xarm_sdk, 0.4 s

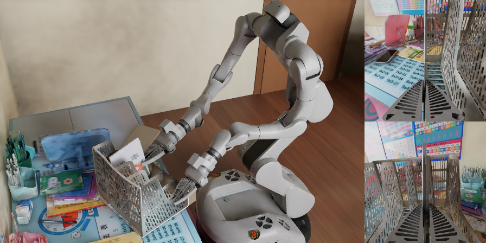R 677 111 155, 88 39 -26, 38 -92 -8, 12. L 600 314 81, 80 33 -50, 38 -92 0, 4. Camera 1011 1470 1319, -29 -77 -56, -93 36 0
right.set_servo_cartesian([676.5, 111.0, 154.8, -161.9, -74.2, 5.0])
right.set_gripper_position(85)
left.set_servo_cartesian([600.5, 313.6, 80.6, -179.5, -60.1, 22.0])
left.set_gripper_position(27)

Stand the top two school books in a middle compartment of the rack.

right.set_servo_cartesian([675.7, 112.5, 140.3, -160.8, -74.2, 4.1])
right.set_gripper_position(0)
left.set_servo_cartesian([600.4, 313.3, 80.3, -179.5, -60.1, 22.1])
left.set_gripper_position(0)
